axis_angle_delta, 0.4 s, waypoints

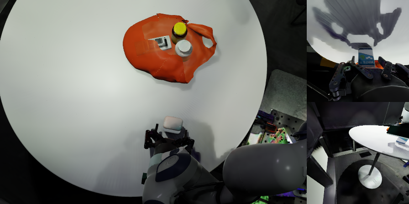R 465 30 47, 11 -70 -71, 99 15 0, 88. Camera 451 212 1494, 7 -17 -98, -94 -35 0

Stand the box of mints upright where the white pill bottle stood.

position: -1.2 5.9 5.9; rotation: -0.47 0.85 0.24 0.5
